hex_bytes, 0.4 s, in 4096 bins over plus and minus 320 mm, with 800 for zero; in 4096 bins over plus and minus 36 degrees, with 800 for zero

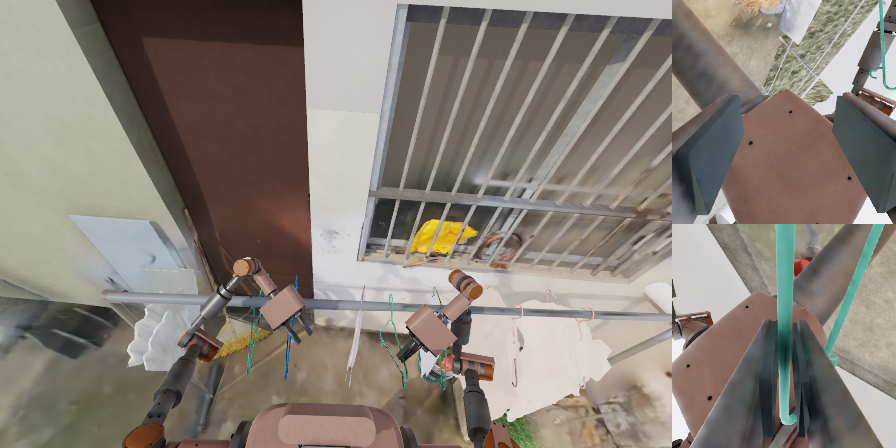R 232 865 310, -71 53 -46, 70 62 -36, 7. L -76 913 387, 63 42 -65, 72 -64 28, 46. Camera 2470, 3 71 71, 100 -4 0

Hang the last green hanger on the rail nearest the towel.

7017787A585B56BA9AFFF7B09628A373164366E69B
